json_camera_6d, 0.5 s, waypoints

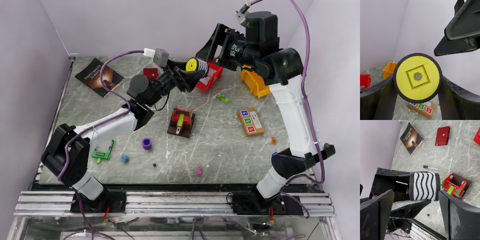R 86 -193 728, -57 -39 73, 76 8 64, 71. L 53 -169 778, 76 -65 -1, 48 56 -67, 55. Camera 953, 3 -52 -85
{"right": {"position": [0.086, -0.193, 0.728], "rotation": [0.309, -0.917, -0.251, 0.765, 0.083, 0.639], "gripper": 0.071}, "left": {"position": [0.053, -0.169, 0.778], "rotation": [-0.441, -0.508, -0.739, 0.478, 0.564, -0.673], "gripper": 0.055}}

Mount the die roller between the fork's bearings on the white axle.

{"right": {"position": [0.086, -0.192, 0.727], "rotation": [0.310, -0.917, -0.252, 0.764, 0.083, 0.639], "gripper": 0.071}, "left": {"position": [0.047, -0.176, 0.768], "rotation": [-0.465, -0.480, -0.744, 0.478, 0.571, -0.668], "gripper": 0.015}}
